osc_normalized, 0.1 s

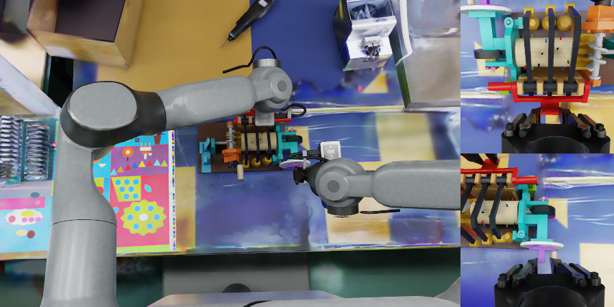R 362 -170 111, 29 8 -95, 6 -100 -7, 23. L 547 -57 115, 23 0 -97, -1 100 0, 30. Camera 136 23 1135, 26 -1 -96, -3 -100 0

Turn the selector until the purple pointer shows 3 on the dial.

[-0.004, 0.008, -0.006, 0.009, 0.000, -0.023, 0.47, 0.000, 0.000, 0.000, 0.000, 0.000, 0.000, 1.00]
